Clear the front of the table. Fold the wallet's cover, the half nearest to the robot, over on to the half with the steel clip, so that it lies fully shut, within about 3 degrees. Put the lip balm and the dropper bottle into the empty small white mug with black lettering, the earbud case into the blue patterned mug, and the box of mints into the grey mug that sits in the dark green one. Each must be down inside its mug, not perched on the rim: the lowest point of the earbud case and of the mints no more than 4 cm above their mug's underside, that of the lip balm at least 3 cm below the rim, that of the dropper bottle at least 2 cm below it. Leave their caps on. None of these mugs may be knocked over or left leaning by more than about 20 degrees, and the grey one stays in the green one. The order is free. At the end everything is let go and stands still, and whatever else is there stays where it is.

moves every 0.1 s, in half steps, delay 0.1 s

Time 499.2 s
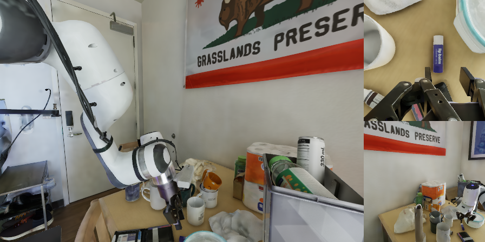C507 R499614373533594492479499402042e429473312

R508506514
R508502508
R506500502
hold
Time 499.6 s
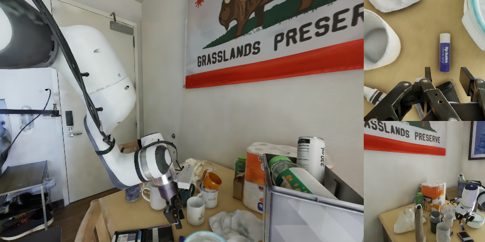C507 R500615375533594493478500402042e430474312

hold
R498496498
R498496498
R498496498
R498496498
R498496498
R498496498
R498496498
R498496496
R500498496
R500498494
R500498494
R498498496
R498498496
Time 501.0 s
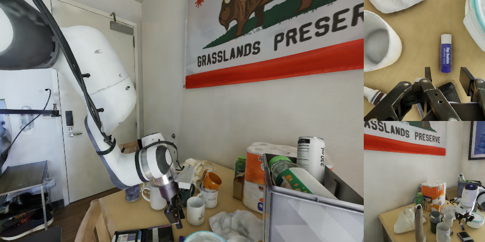C507 R500615375533594493478501402042e431475312

R498498498
R498498498
R504518492
R510538486
R516554482
R516566484
R516568494
